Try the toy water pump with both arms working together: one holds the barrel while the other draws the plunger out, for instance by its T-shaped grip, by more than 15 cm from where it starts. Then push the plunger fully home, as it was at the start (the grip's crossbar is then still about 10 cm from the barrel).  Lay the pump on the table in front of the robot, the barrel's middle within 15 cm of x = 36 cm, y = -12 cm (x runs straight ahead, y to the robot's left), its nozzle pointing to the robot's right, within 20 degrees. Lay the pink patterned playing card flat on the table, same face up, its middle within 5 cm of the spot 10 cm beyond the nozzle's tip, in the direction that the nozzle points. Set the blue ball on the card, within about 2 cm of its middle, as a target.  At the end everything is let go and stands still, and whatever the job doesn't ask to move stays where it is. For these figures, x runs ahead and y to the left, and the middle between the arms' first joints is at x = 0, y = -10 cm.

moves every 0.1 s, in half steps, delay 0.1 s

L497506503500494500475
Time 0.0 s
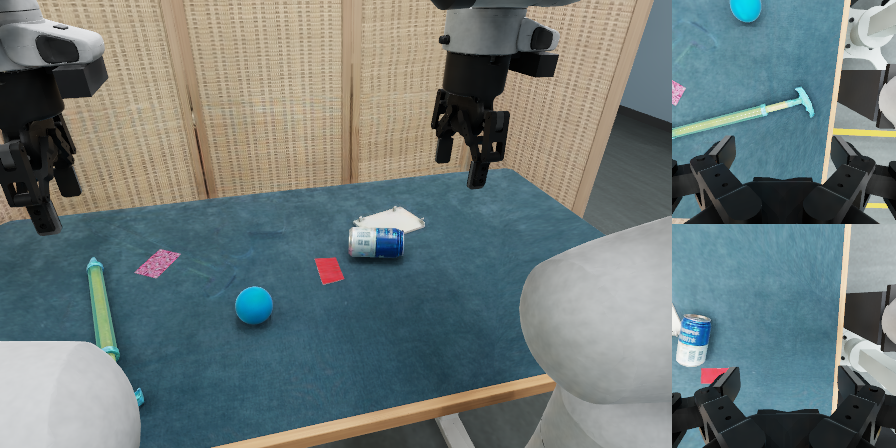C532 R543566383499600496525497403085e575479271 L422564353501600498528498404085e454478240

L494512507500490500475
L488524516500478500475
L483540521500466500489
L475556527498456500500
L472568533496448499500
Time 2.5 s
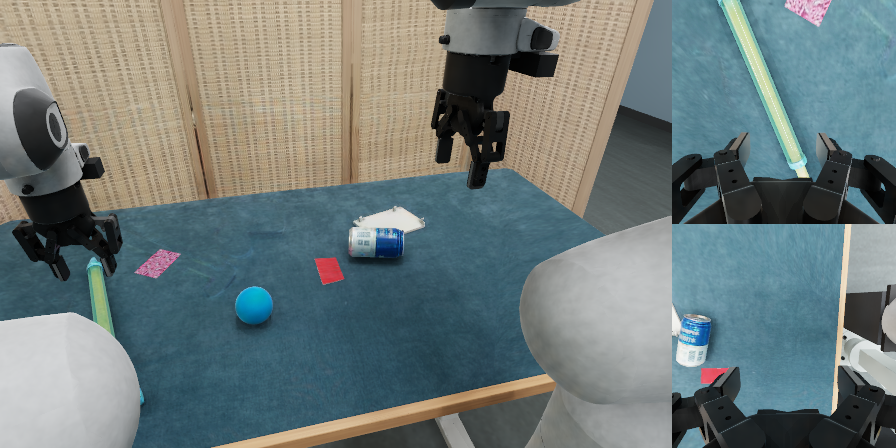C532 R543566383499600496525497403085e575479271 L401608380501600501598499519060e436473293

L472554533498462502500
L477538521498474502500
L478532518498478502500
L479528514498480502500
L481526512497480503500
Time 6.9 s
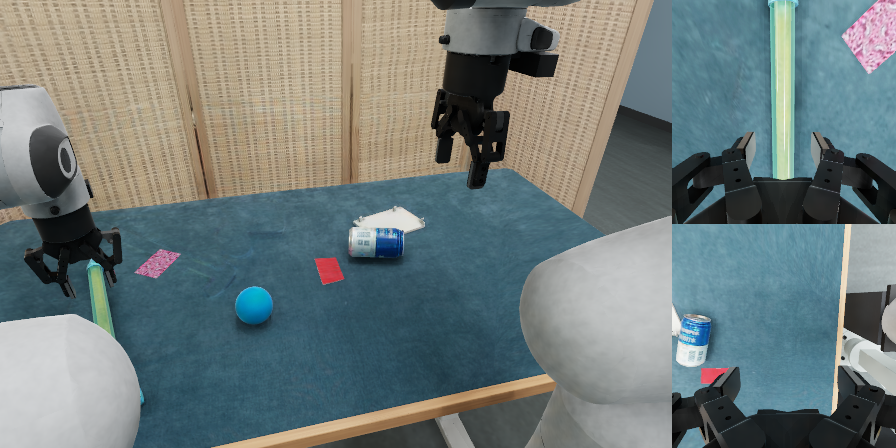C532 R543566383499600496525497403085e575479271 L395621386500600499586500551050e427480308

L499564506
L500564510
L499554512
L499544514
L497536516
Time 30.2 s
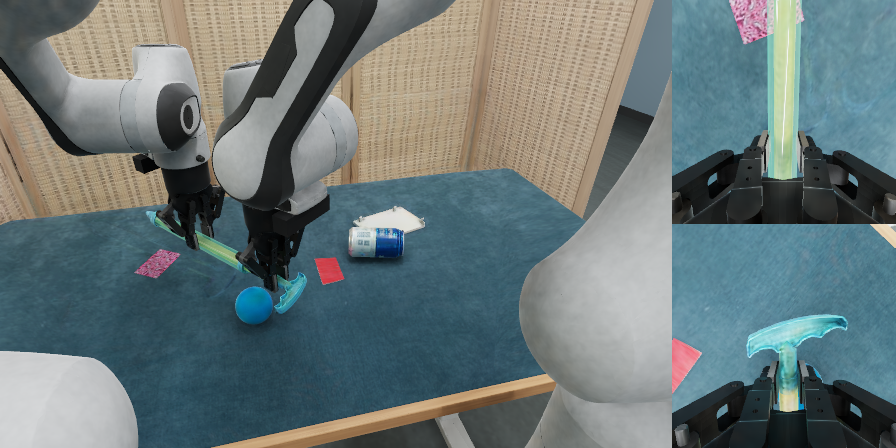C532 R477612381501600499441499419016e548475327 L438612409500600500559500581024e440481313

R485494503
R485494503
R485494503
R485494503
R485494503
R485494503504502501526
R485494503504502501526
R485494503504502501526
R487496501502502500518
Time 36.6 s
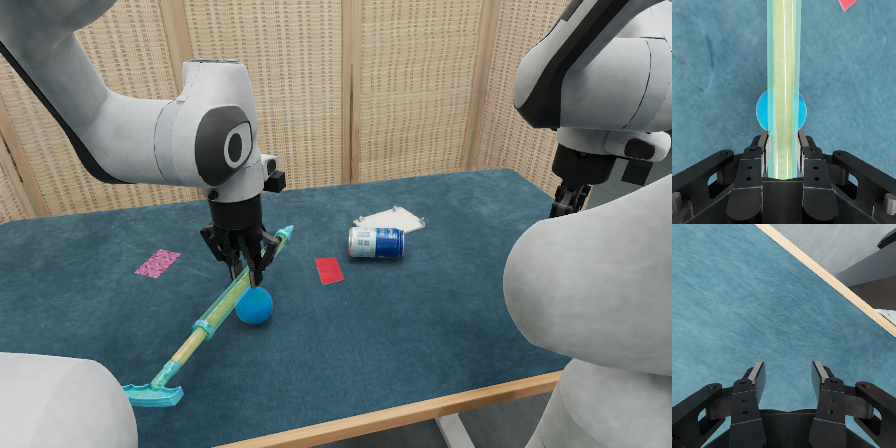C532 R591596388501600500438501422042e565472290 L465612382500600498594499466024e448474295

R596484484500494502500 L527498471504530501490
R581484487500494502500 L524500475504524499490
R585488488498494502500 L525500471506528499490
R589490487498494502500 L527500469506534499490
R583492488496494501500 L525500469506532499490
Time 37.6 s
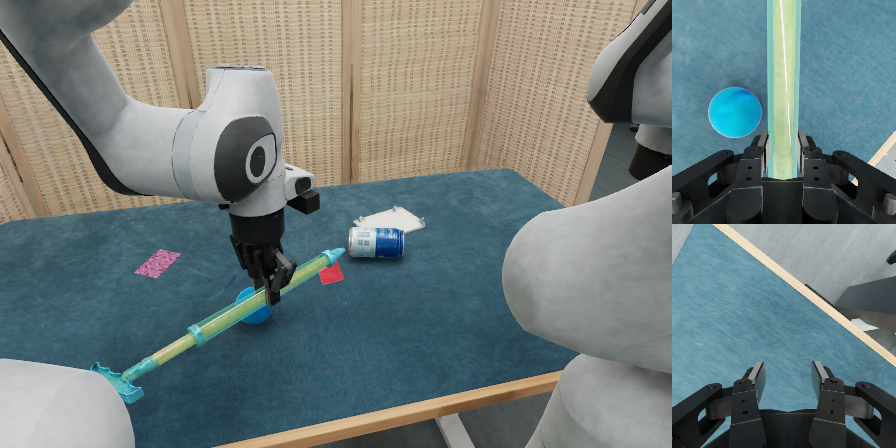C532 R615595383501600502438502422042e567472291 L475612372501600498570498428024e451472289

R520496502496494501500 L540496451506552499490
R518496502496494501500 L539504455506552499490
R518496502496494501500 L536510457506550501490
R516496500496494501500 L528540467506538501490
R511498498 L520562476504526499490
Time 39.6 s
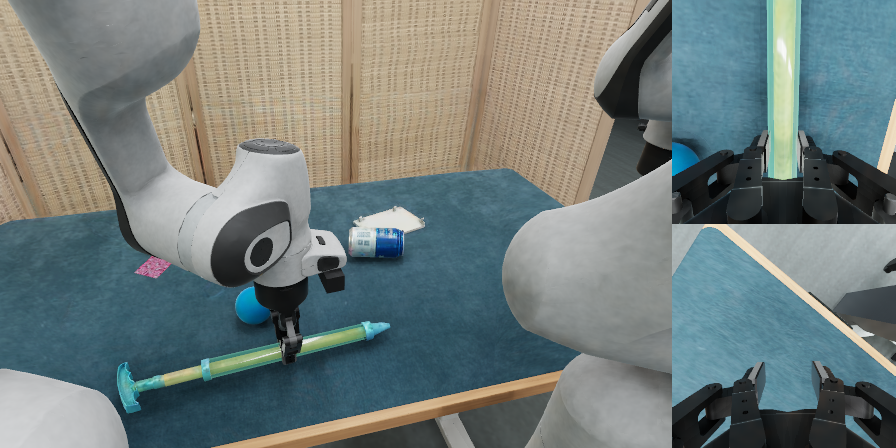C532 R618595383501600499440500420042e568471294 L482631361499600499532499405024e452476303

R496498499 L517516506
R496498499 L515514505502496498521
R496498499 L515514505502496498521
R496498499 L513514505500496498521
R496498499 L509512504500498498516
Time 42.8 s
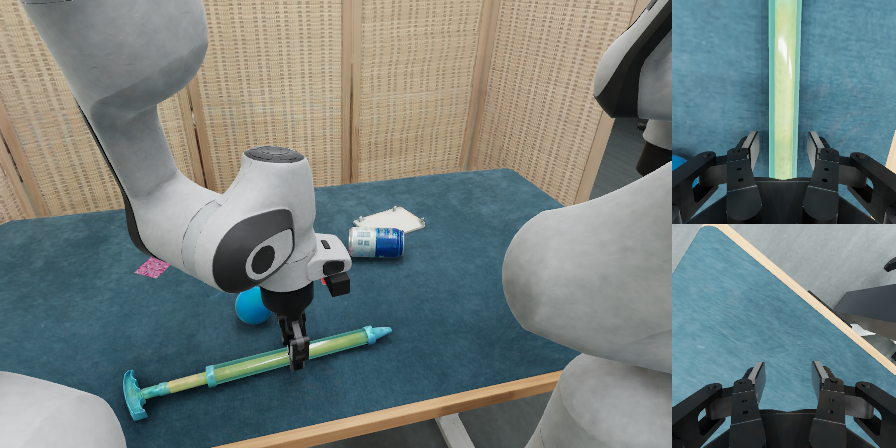C532 R617594383501600500440500420042e567471293 L484632362501600501533500406045e453477304

L494410499
L470392516500494500500
L446386533502488502500
L426418547502482500535
L418452557500480498535
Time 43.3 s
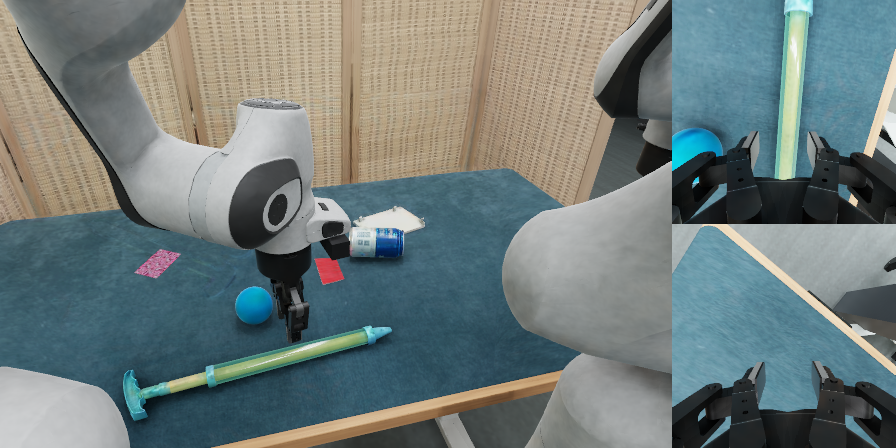C532 R617594383501600500440500420042e567471293 L482617364499600501539501408045e453473290

L421486562497478495535
L424506567495478495524
L427514572493478494513
L430516577493478494500
L429520578493478494500
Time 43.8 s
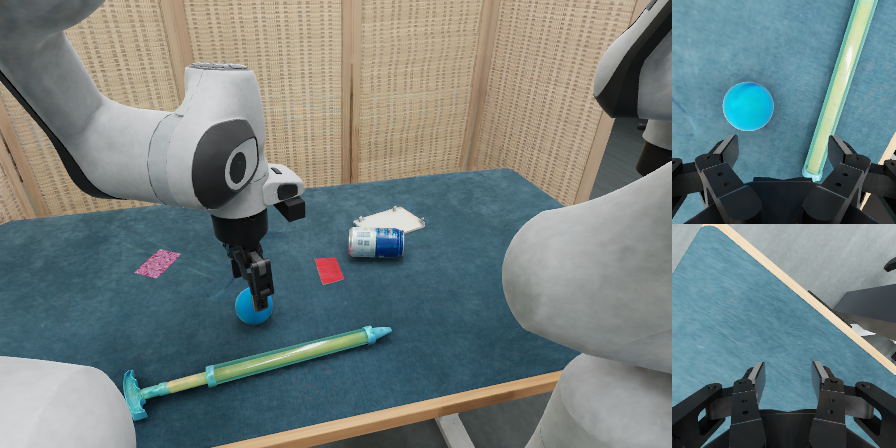C532 R617594383501600500440500420042e567471293 L466611373498600503554503416080e450472286

L429522580495476497500
L429522580495476497500
L427522580495474497500
L427522580495474497500
L425522580495474497500
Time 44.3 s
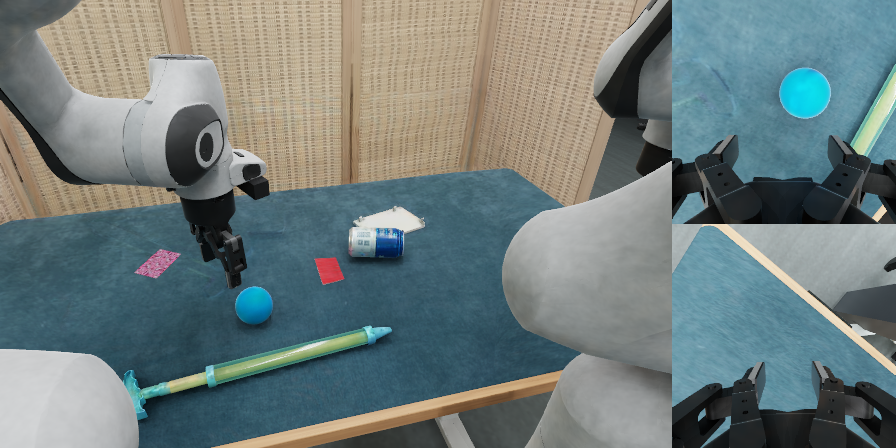C532 R617594383501600500440500420042e567471293 L452611385499600503567503426080e446473294

L422522581495474497500
L422522581495474497500
L421524581495474497500
L421524581495474497500
L419526580494472499500
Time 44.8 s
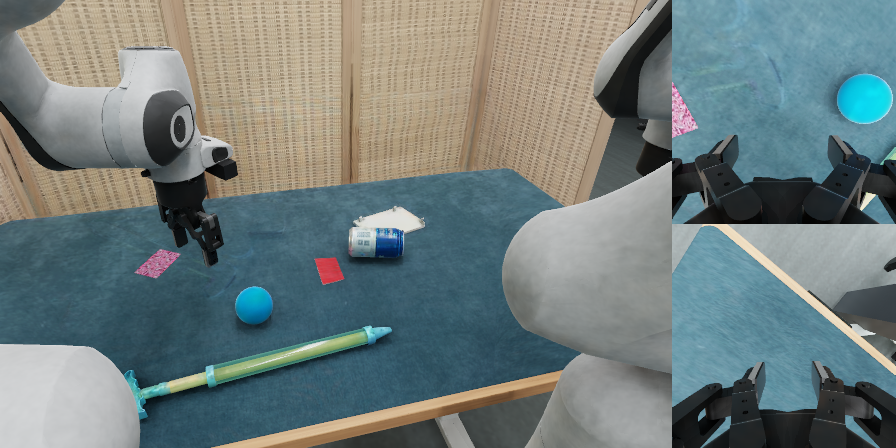C532 R617594383501600500440500420042e567471293 L439610397500600502579502438080e441476303

L419526580494472499500
L419526580496474499500
L418526582496474499500
L417526580496474499500
L415528579497474497500
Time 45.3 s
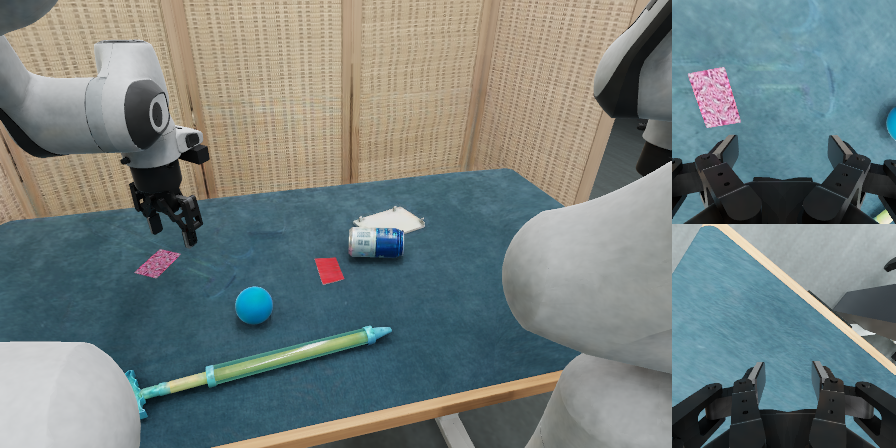C532 R617594383501600500440500420042e567471293 L425610408499600502589501454080e437480311

L415532579497474497500
L420534574495476497500
L439534560495482497500
L456546552497486497500
L468554542497488497500
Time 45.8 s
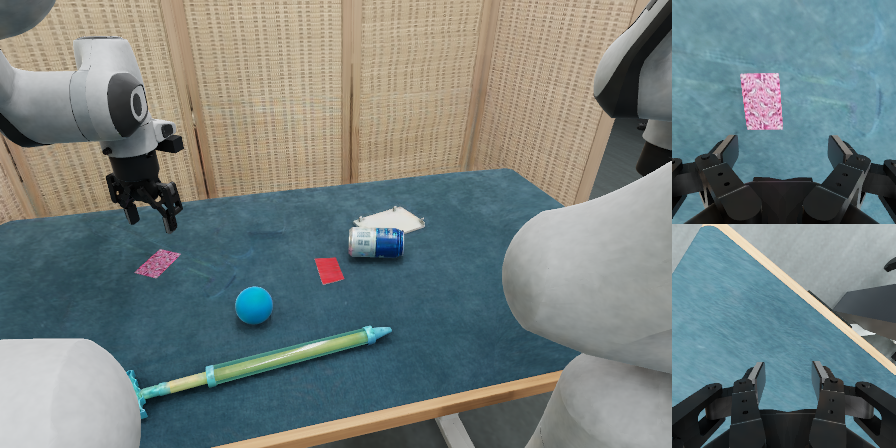C532 R617594383501600500440500420042e567471293 L411611419499600502594502467080e432486319

L474558533497490497500
L475556529497492497500
L475552527498494498500
L478544526
L481542522
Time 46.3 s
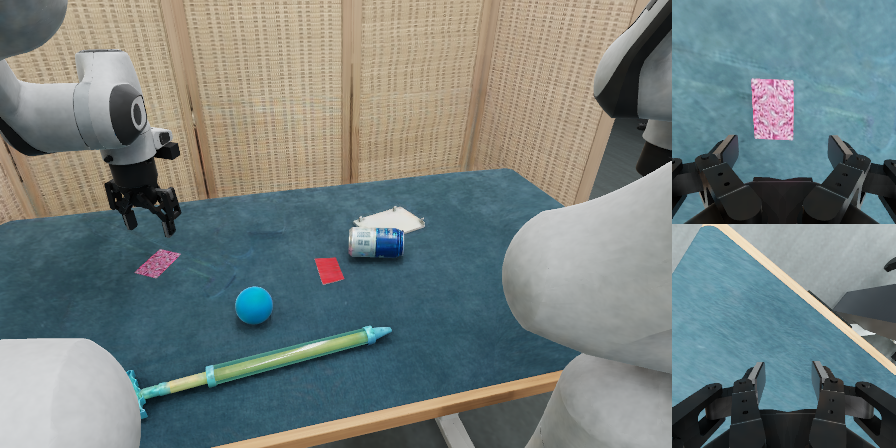C532 R617594383501600500440500420042e567471293 L408616422499600500596501472080e430490324

L483542521
L485544519
L488546518
L488542518
L488536518
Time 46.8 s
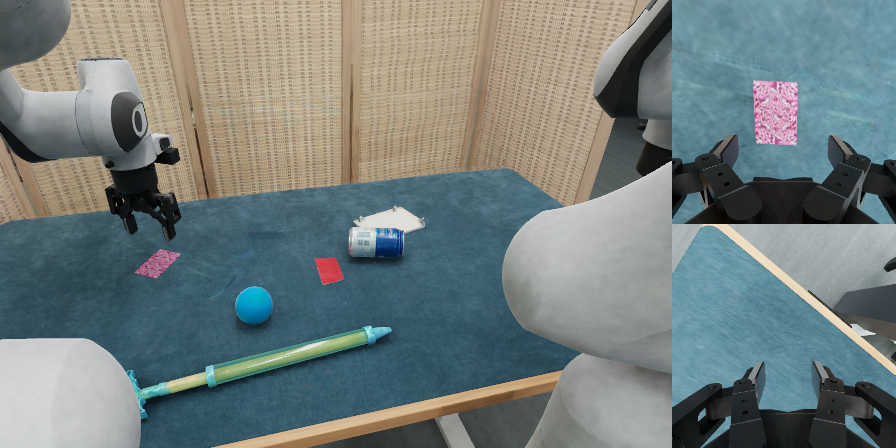C532 R617594383501600500440500420042e567471293 L408619423499600500596501472080e430492326

L488530518
L488526518
L488526516
L489524514
L493520511
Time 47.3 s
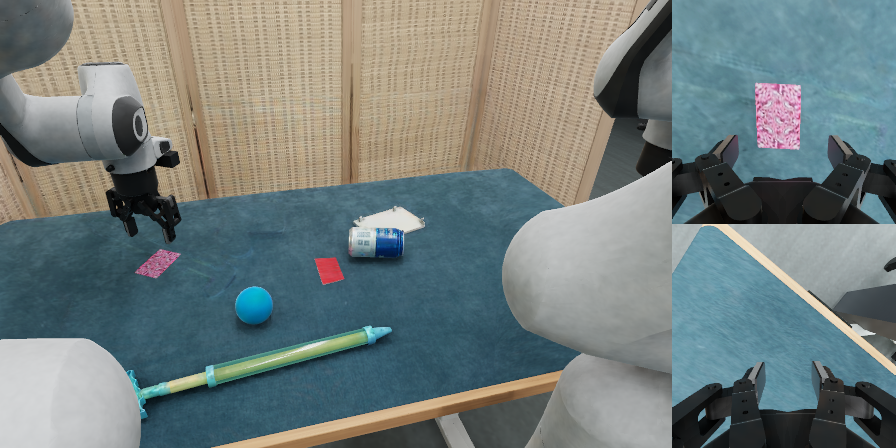C532 R617594383501600500440500420042e567471293 L407621424499600500596501473080e429493328

L498512508
L501502504
L502494500
L503490497
L503492495
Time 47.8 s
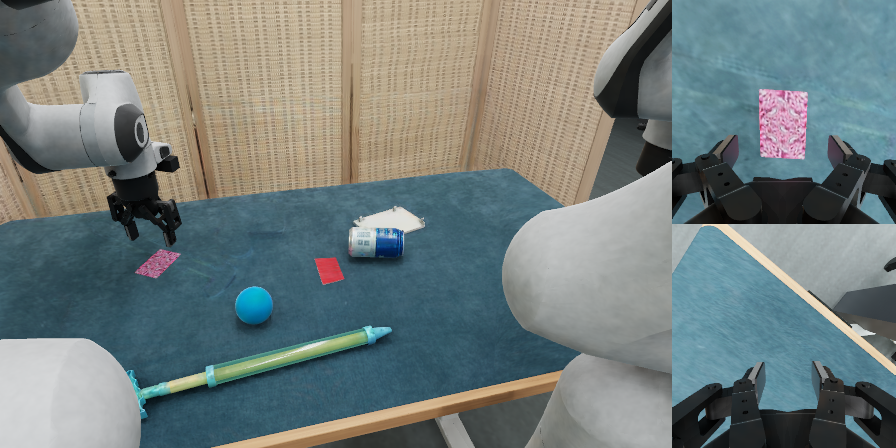C532 R617594383501600500440500420042e567471293 L406624425500600500597500474080e428496330

L504494493
L502494492
L502494492
L502494492
L502494492
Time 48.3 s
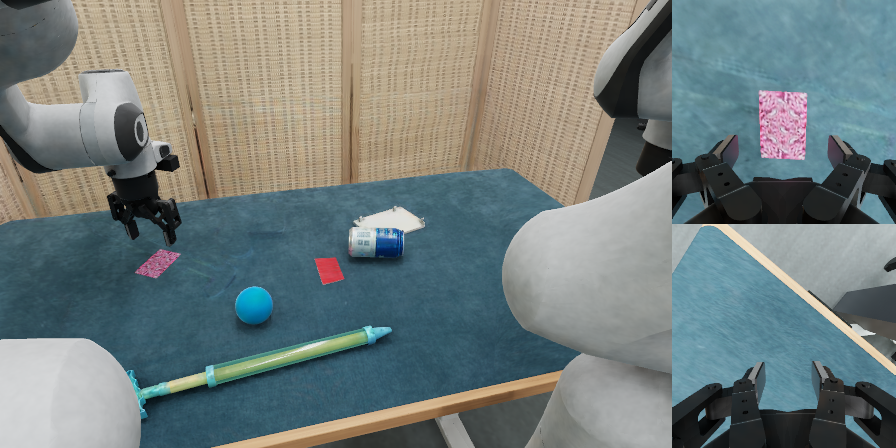C532 R617594383501600500440500420042e567471293 L406624426500600501596500473080e428496330

L502496490
L502498490
L502500492
L501500494
hold
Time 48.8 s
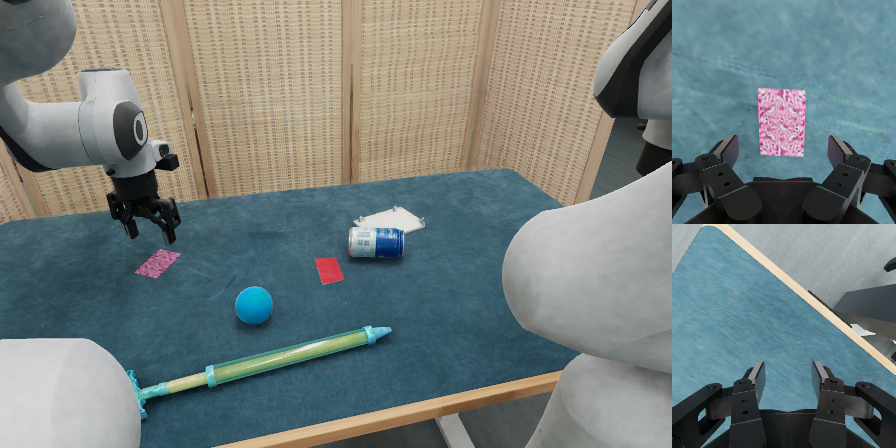C532 R617594383501600500440500420042e567471293 L406623425500600501596500473080e429495329

hold
hold
hold
L498516502500500500488
L497532503498500500488
L497546503500500500488
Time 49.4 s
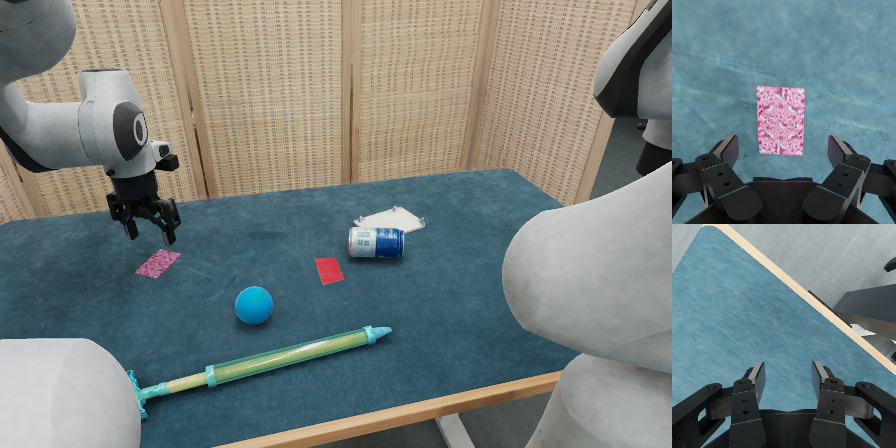C532 R617594383501600500440500420042e567471293 L406623424500600500596500473075e429495329

L494556507
L493558511
L493554515
L492544517
L494538517
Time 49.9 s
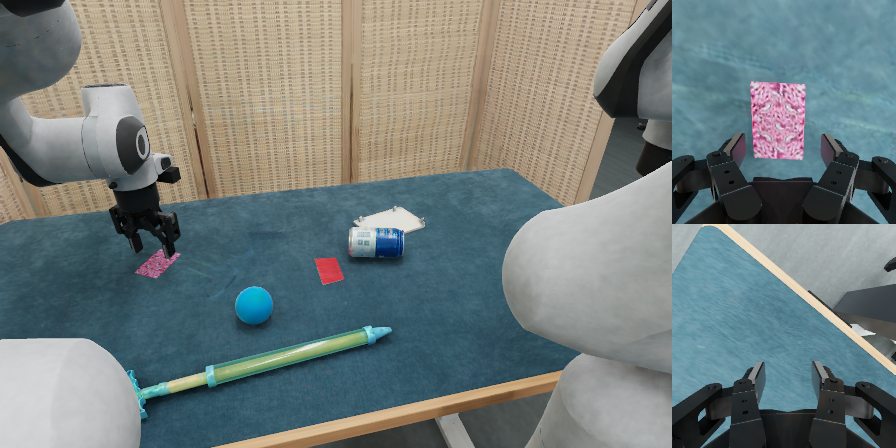C532 R617594383501600500440500420042e567471293 L406630423500600499596499473068e428497331

L494532519
L494530519
L493530521
L493530521
L493530521
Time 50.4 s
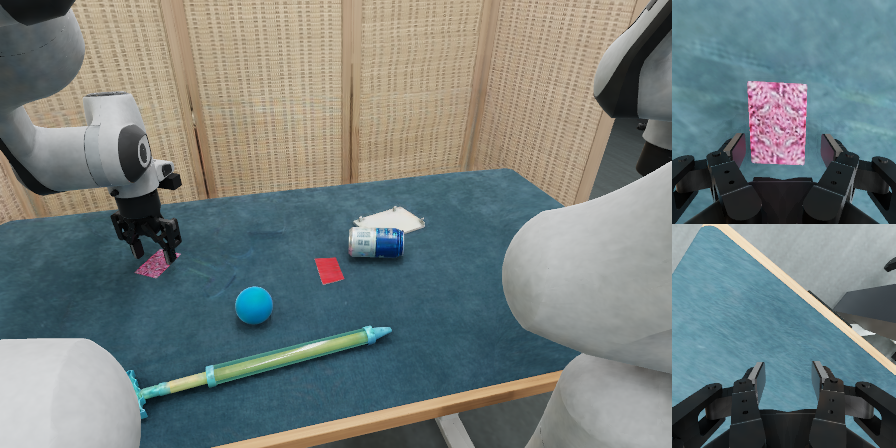C532 R617594383501600500440500420042e567471293 L406633422501600499596499473068e428499333

L495526521
L495524521
L495520521
L493518523
L493518523
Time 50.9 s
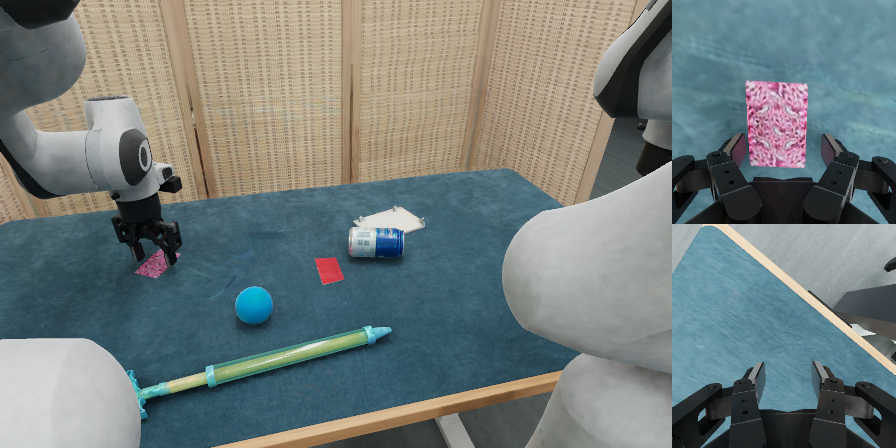C532 R617594383501600500440500420042e567471293 L406634422501600499596499473068e427500333

L493518523
L496516520
L497514516
L498508510
L499502506
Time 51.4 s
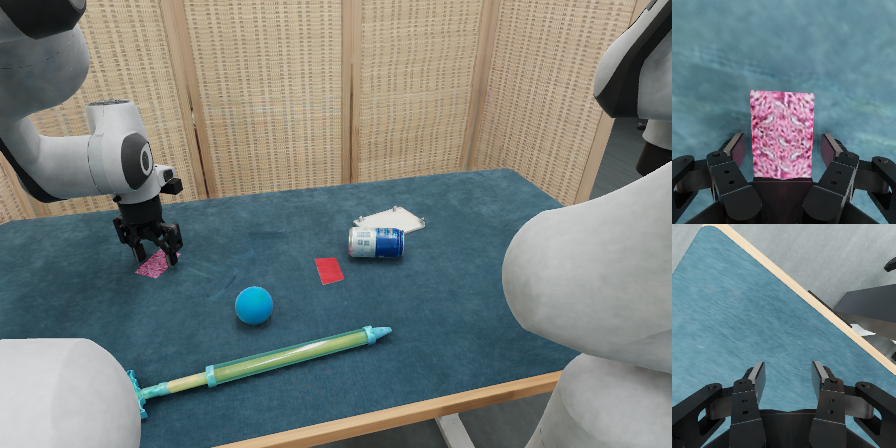C532 R617594383501600500440500420042e567471293 L405637425500600500596500473068e427501335

hold
L500494498
L501494496
L501494494
L501496494
L501496494
L501496494
L501496494
L501496494
L501496494
L501496494
L501496494
L501498494
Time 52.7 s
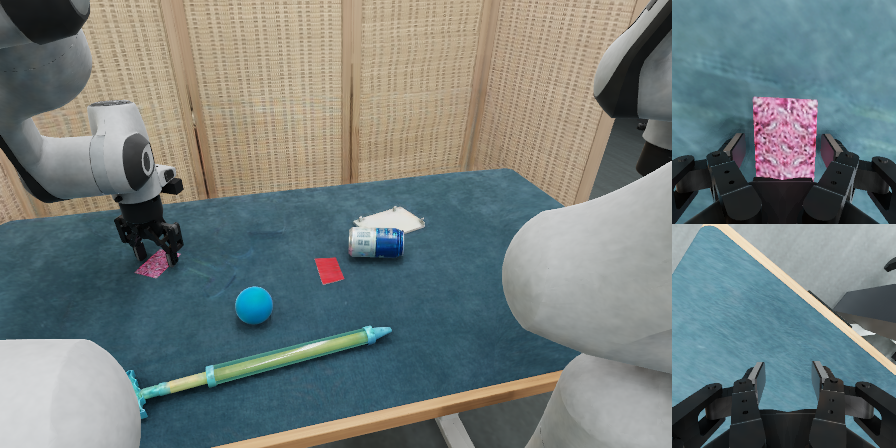C532 R617594383501600500440500420042e567471293 L405637426500600501596500473068e427502335

L501498494
L501498496
L501500496
hold
hold
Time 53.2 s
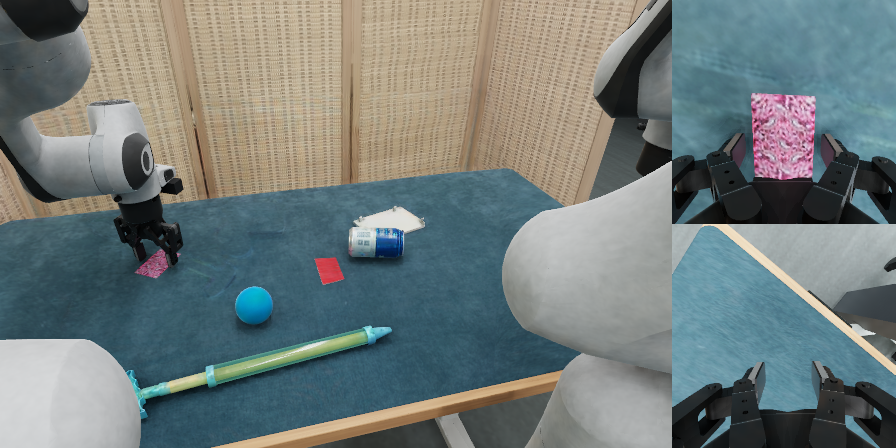C532 R617594383501600500440500420042e567471293 L405636425500600500596500473068e427502335

hold
hold
hold
L500500502498500500474
L500500502498500500474
L500500502500500500474
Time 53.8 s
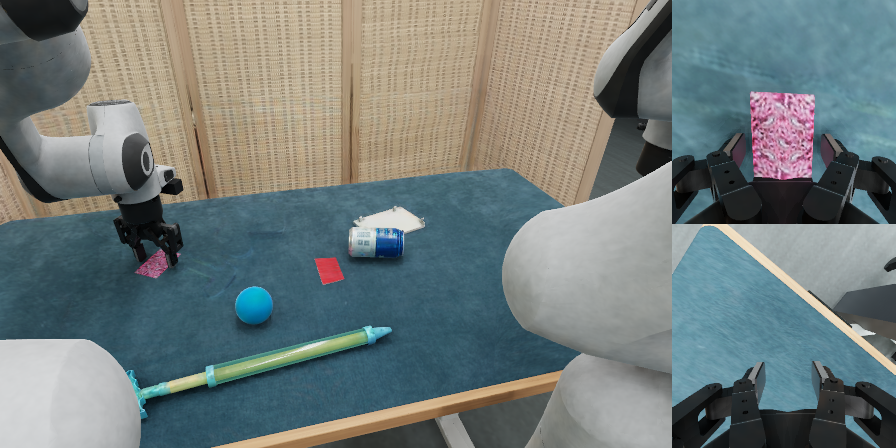C532 R617594383501600500440500420042e567471293 L406637424500600500596500473061e427502335

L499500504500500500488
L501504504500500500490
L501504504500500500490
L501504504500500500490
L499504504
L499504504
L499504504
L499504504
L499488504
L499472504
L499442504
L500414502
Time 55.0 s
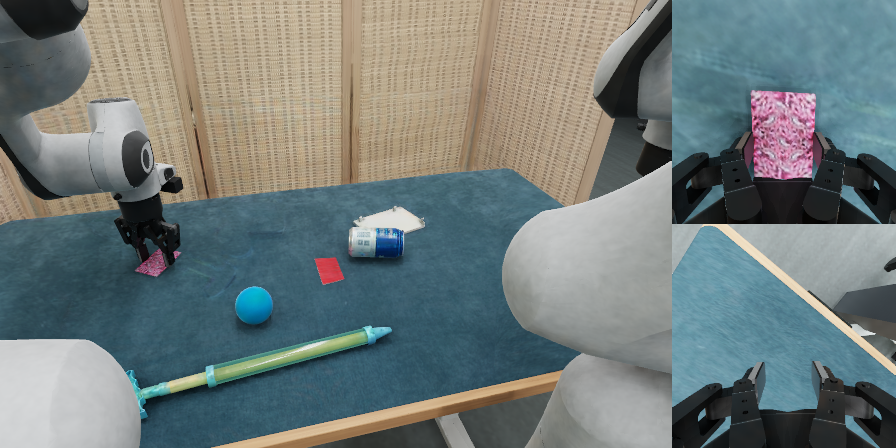C532 R617594383501600500440500420042e567471293 L405635425500600500596500473053e427501334

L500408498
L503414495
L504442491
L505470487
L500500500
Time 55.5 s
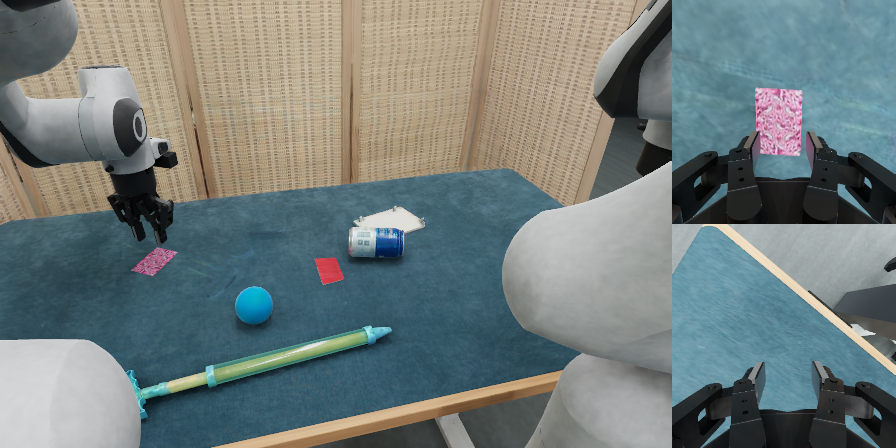C532 R617594383501600500440500420042e567471293 L405622427499600500596501473042e429496330

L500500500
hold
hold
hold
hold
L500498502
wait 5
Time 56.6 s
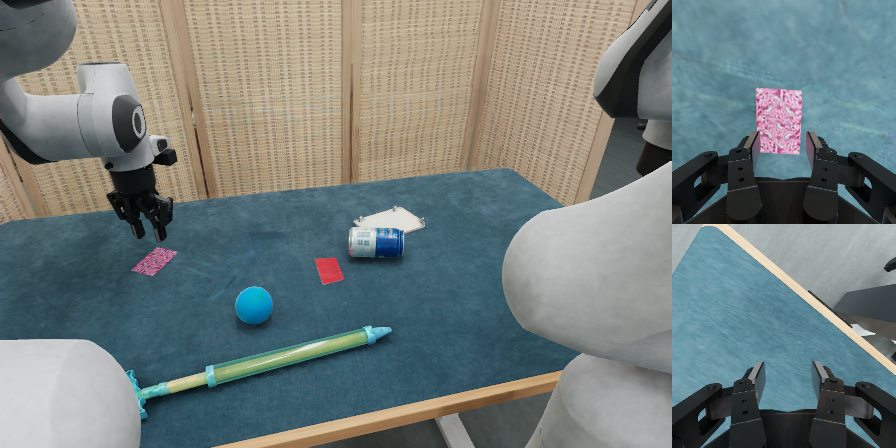C532 R617594383501600500440500420042e568471293 L405621427500600500596500473042e429496330

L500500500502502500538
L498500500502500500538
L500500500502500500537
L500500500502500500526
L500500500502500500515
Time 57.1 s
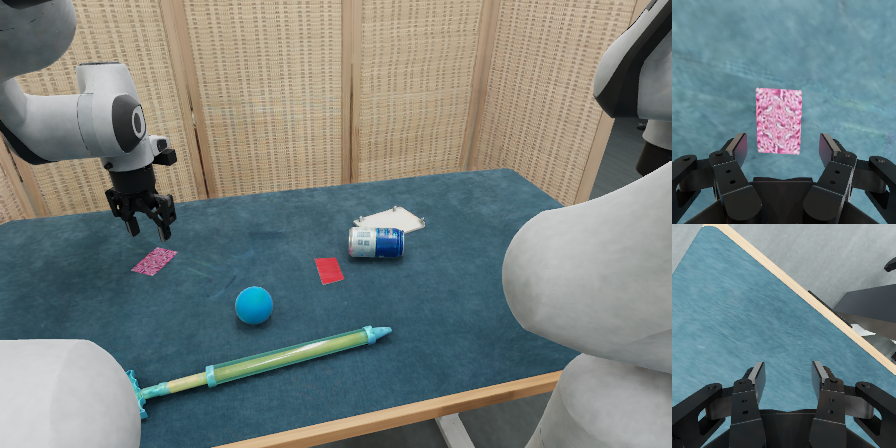C532 R617594383501600500440500420042e568471293 L405621427500600500596500473071e429496330

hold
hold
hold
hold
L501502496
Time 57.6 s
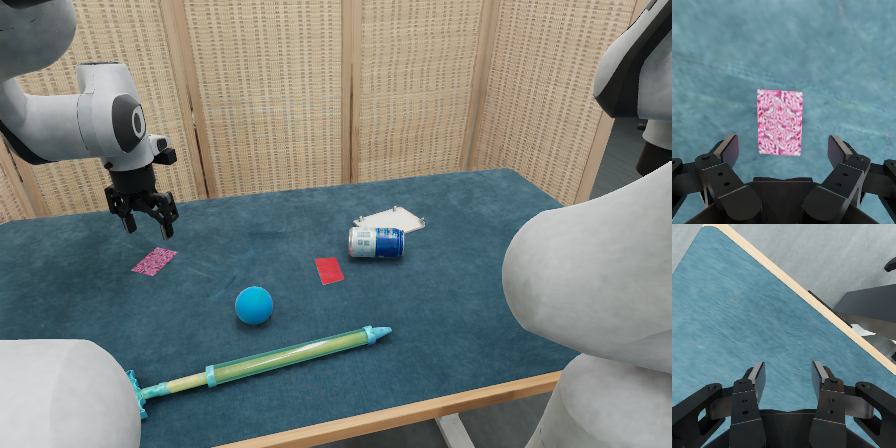C532 R617594383501600500440500420042e568471293 L404621427500600501596500473080e429496330

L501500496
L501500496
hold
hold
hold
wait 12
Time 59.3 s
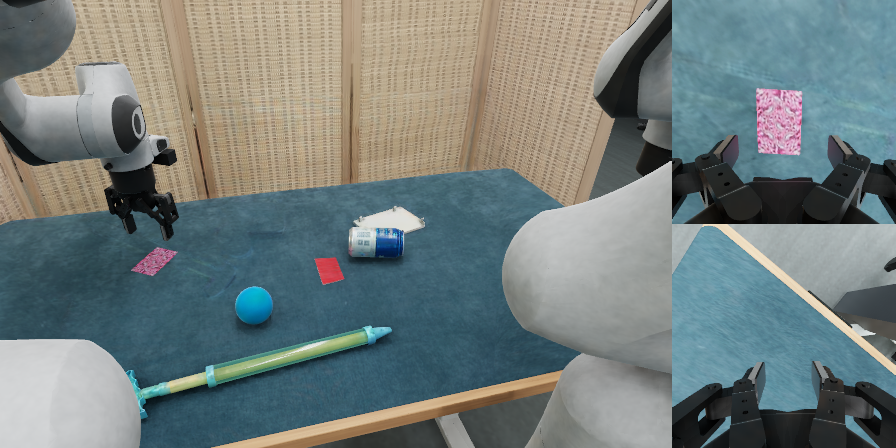C532 R617594383501600500440500420042e568471293 L405621427500600501596500473080e429495330

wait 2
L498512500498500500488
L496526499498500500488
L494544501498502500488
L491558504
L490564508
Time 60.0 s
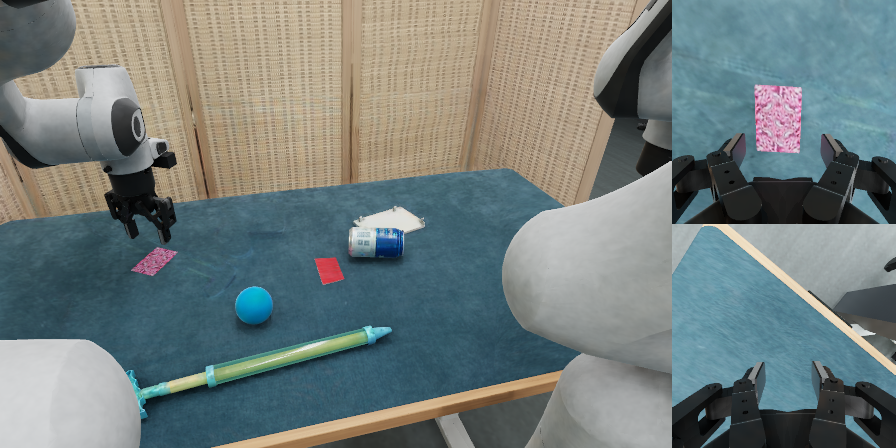C532 R617594383501600500440500420042e568471293 L404623426500600500596500473068e429496330

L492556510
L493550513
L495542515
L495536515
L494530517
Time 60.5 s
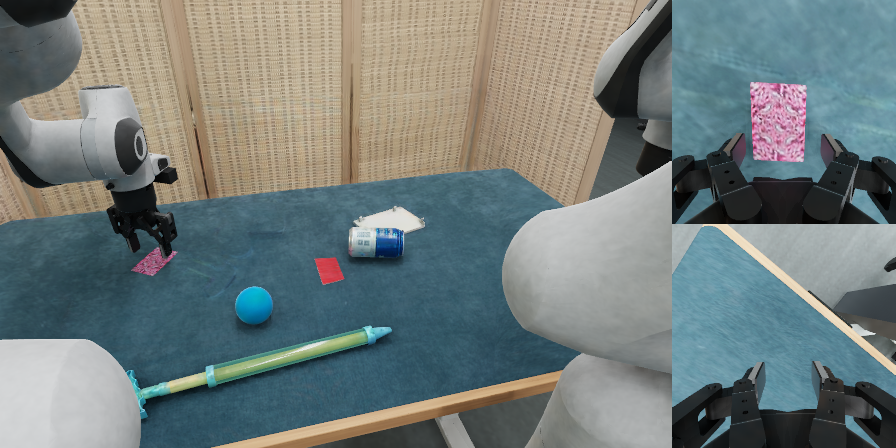C532 R617594383501600500440500420042e568471293 L404631425500600499596500472068e427499333

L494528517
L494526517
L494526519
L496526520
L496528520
